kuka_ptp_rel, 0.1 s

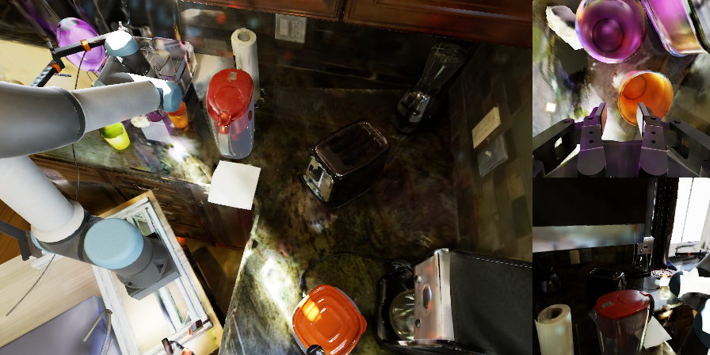R joints -137 -82 121 -137 -94 -62, 279 423 120, 14 4 -99, 96 26 15, 35. Camera 195 -385 962, 25 41 -88, 85 -53 0

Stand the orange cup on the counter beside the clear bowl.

PTP_REL {A1 -0.13, A2 1.10, A3 0.40, A4 -1.51, A5 0.01, A6 -0.12}
GRIP(35.2)
